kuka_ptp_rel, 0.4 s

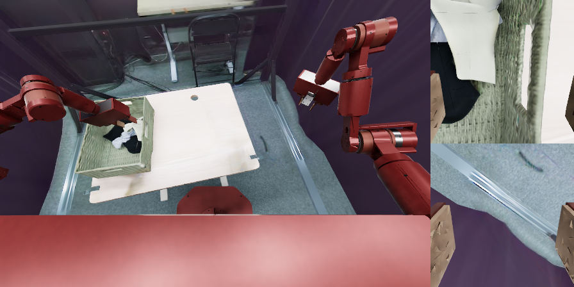R joints 157 -75 -107 -69 10 128 -137, 511 -401 203, 10 -23 -97, 67 74 -11, 46. L joints 23 39 -16 -109 -71 74 -68, 441 377 166, 26 -22 -94, 17 -95 27, 55. Base. Head 0 64. Camera 80 -2 701, 44 0 -90, 0 -100 0

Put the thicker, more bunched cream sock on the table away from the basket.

R: GRIP(45.7)
L: PTP_REL {A1 12.58, A2 -9.25, A3 -7.81, A4 3.51, A5 -10.90, A6 -19.83, A7 14.21}
L: GRIP(55.2)
